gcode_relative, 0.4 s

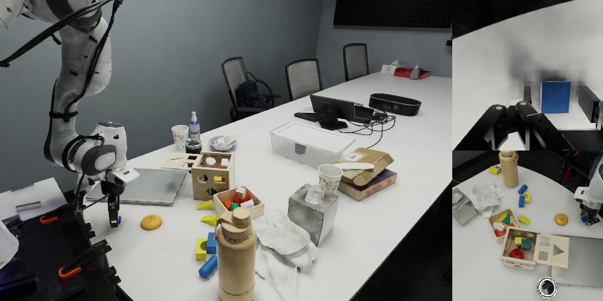R 311 177 18, -13 5 -99, 37 93 0, 55. Camera 126 -650 646, 57 69 -44, 77 -64 -1

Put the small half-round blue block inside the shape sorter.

G91 G1 X-0.5 Y-0.3 Z-0.5 A0.0 B0.0 C0.0 S55.1
